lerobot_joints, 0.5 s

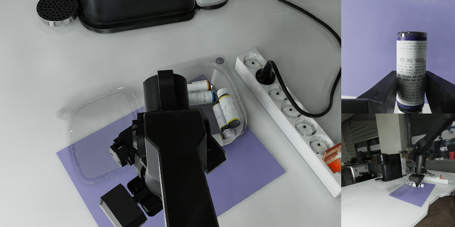R joints -4 117 85 -50 -5 -33, 413 -14 81, 15 8 -99, 48 -87 0, 21. Camera 150 16 749, 51 -9 -85, -17 -99 0
{"j1.pos": -3.9, "j2.pos": 117.0, "j3.pos": 85.4, "j4.pos": -50.3, "j5.pos": -4.8, "j6.pos": -32.5, "grip.pos": 24}

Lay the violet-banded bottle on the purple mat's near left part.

{"j1.pos": -3.9, "j2.pos": 119.1, "j3.pos": 82.5, "j4.pos": -45.5, "j5.pos": -4.8, "j6.pos": -32.4, "grip.pos": 17}
